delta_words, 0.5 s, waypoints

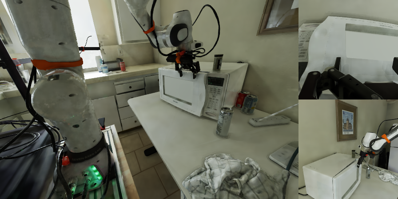R 230 192 708, 20 96 20, -68 -1 73, 89. Camera 469, -4 42 91, 100 9 0

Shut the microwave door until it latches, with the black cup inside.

R right 31 up 1 away 16 tipnear 1 ccw 1 open 1
